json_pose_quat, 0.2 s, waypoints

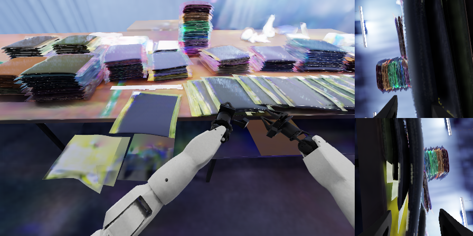R 696 -375 32, 84 53 7, 0 -13 99, 49. L 729 -189 60, 91 -40 -6, -1 13 -99, 30. Base. Head 0 44. Camera 158 56 513, 73 1 -68, 0 -100 -2
{"right": {"position": [0.696, -0.375, 0.032], "rotation": [0.318, 0.361, 0.579, 0.658], "gripper": 0.049}, "left": {"position": [0.729, -0.189, 0.060], "rotation": [0.408, -0.361, 0.632, -0.552], "gripper": 0.030}, "base": [0.000, 0.000, 0.000], "head": [0.000, 0.764]}

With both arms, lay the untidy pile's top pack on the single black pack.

{"right": {"position": [0.696, -0.375, 0.033], "rotation": [0.319, 0.364, 0.582, 0.654]}, "left": {"position": [0.733, -0.188, 0.060], "rotation": [0.409, -0.364, 0.634, -0.546], "gripper": 0.006}, "base": [0.001, 0.000, 0.000]}
